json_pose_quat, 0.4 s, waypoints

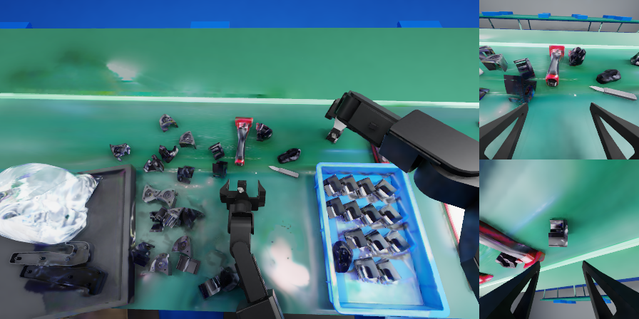R 663 -137 115, 29 -20 -94, 56 83 0, 67. L 442 215 60, 93 -3 -36, -2 -100 2, 99. Camera 172 210 809, 43 2 -90, 2 -100 -2
{"right": {"position": [0.663, -0.137, 0.115], "rotation": [0.172, 0.287, 0.941, -0.053], "gripper": 0.067}, "left": {"position": [0.442, 0.215, 0.060], "rotation": [0.015, 0.826, -0.004, 0.564], "gripper": 0.099}}

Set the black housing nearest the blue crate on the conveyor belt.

{"right": {"position": [0.658, -0.136, 0.108], "rotation": [0.160, 0.289, 0.942, -0.050], "gripper": 0.068}}
